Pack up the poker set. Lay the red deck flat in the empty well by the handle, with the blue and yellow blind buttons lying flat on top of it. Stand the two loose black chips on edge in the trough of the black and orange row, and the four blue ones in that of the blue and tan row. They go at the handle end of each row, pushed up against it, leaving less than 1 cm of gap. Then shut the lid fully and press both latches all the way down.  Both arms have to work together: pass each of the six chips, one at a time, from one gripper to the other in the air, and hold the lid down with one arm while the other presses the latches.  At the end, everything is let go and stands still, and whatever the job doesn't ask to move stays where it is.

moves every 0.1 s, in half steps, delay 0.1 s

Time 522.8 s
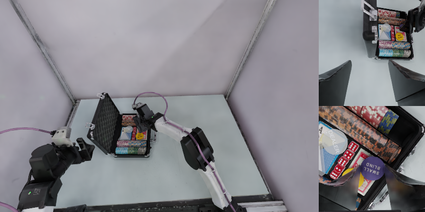C549 R477709383464576554583500555047 L421660328510541591598479499069

R500510500
hold
R500494500
R500494500
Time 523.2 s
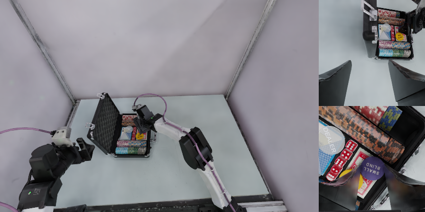C549 R477711383465577553583500555047 L421660328510541591598479499069

R500494500
R500494502
R500494500
R500494500
R500494500
R500494500
R500496500
R500494500500500500514
R500494500500500500509
R500486500500500500507
R500478500
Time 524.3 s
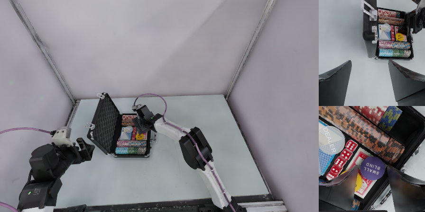C549 R477711383465577553583500555056 L421660328510541591598479499069

R500454500
R498432502
R506406506504498502500 L500504506
R516392507506496504500 L501506512
